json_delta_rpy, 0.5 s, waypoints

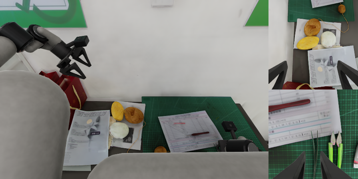R 296 -333 53, 39 -2 -92, -4 -100 0, 23. L 503 262 354, -2 -57 -82, -100 3 0, 79. Base. Camera 62 58 685, 70 1 -71, 0 -100 -2

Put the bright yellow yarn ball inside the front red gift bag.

{"right": {"position": {"x": 53.2, "y": 56.7, "z": 21.8}, "rotation": {"roll": 1.8, "pitch": -0.8, "yaw": 6.5}, "grip": 0.39}, "left": {"position": {"x": 0.0, "y": 0.1, "z": -0.1}, "grip": 0.87}}
